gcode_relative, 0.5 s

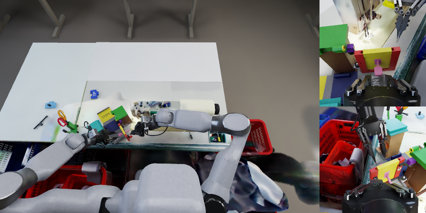R 365 192 131, -12 72 -68, 98 18 1, 0. L 368 287 96, 37 -50 -79, -85 -52 -7, 29. Camera 59 -20 1171, 43 3 -90, 2 -100 -2

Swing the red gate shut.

T1 G91 G1 X-9.6 Y-108.3 Z37.1 A-15.5 B-12.0 C7.3 S0.0
T2 G91 G1 X2.7 Y-6.4 Z48.0 A28.6 B-2.5 C-29.0 S29.9
